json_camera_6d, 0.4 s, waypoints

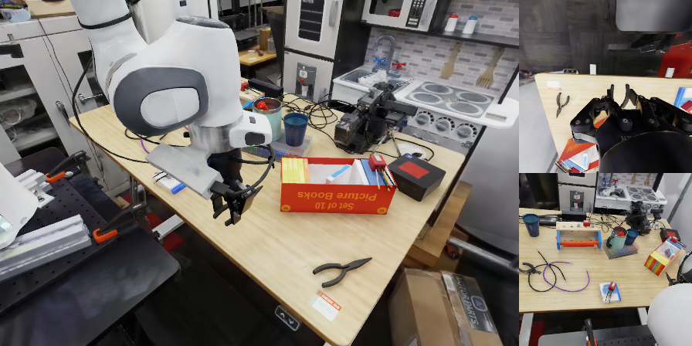R -66 78 576, 1 79 62, -77 -39 51, 46. Camera 533, -1 -78 -63
{"arm": {"position": [-0.066, 0.078, 0.576], "rotation": [-0.642, 0.478, -0.599, -0.766, -0.390, 0.510], "gripper": 0.046}}

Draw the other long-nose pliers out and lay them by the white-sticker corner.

{"arm": {"position": [0.090, 0.179, 0.516], "rotation": [-0.688, 0.460, -0.562, -0.726, -0.431, 0.537], "gripper": 0.005}}
